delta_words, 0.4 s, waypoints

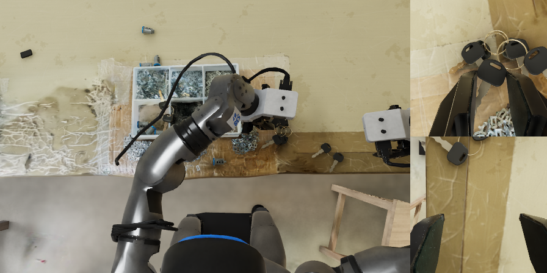R 303 622 124, -28 96 -4, -7 2 100, 55. L 107 646 169, 56 82 -12, -19 -2 -98, 22. Camera 690, -5 98 21, 100 5 0

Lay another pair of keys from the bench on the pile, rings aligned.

R right 0 L right 12 down 11 away 5 ccw 1 close 22
